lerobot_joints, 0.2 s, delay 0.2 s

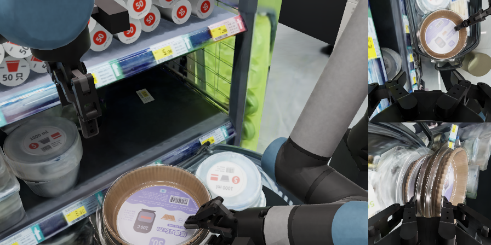R joints -142 -59 124 -183 -139 -35, 49 82 88, 75 31 -58, 54 22 81, 35. L joints -203 -116 115 -89 -91 17, 196 199 317, -1 -1 -100, -100 8 1, 85. Camera -233 337 649, 61 -48 -63, -61 -79 0
{"right_j1.pos": -142.4, "right_j2.pos": -59.0, "right_j3.pos": 123.8, "right_j4.pos": -182.8, "right_j5.pos": -138.7, "right_j6.pos": -35.3, "right_grip.pos": 41, "left_j1.pos": -203.0, "left_j2.pos": -116.1, "left_j3.pos": 115.1, "left_j4.pos": -89.3, "left_j5.pos": -90.9, "left_j6.pos": 17.5, "left_grip.pos": 100}

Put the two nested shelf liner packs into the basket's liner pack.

{"right_j1.pos": -142.7, "right_j2.pos": -58.7, "right_j3.pos": 123.8, "right_j4.pos": -182.2, "right_j5.pos": -138.4, "right_j6.pos": -34.7, "right_grip.pos": 0, "left_j1.pos": -203.0, "left_j2.pos": -116.1, "left_j3.pos": 115.1, "left_j4.pos": -89.3, "left_j5.pos": -90.9, "left_j6.pos": 17.5, "left_grip.pos": 100}
